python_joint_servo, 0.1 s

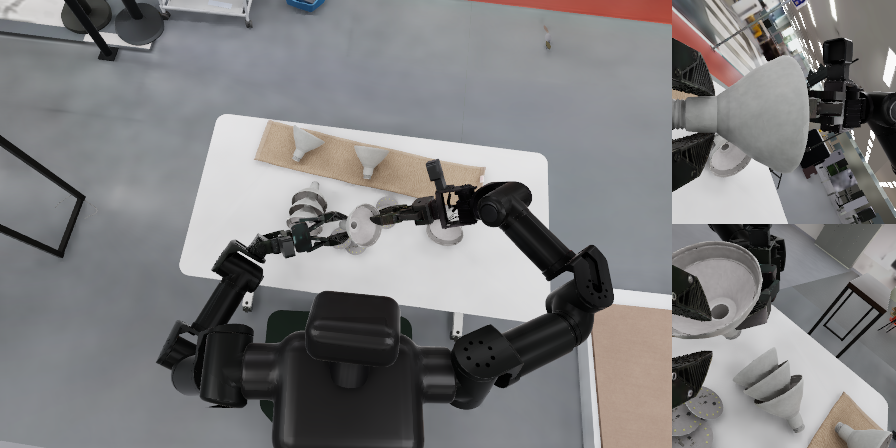R joints -68 -64 71 -104 -102 50 26, 403 -81 239, 2 88 -48, 60 -40 -70, 29. L joints 0 33 -21 -107 4 -19 -44, 390 -10 210, 29 -95 -8, -86 -22 -47, 33. Camera 13 33 1354, 31 -1 -95, 2 -100 1
right.servo_j([-1.180, -1.124, 1.243, -1.812, -1.785, 0.866, 0.445])
right.gripper.move(0.029)
left.servo_j([-0.002, 0.572, -0.375, -1.861, 0.074, -0.326, -0.759])
left.gripper.move(0.033)

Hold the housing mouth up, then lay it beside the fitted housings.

right.servo_j([-1.183, -1.133, 1.241, -1.812, -1.782, 0.872, 0.457])
right.gripper.move(0.030)
left.gripper.move(0.000)
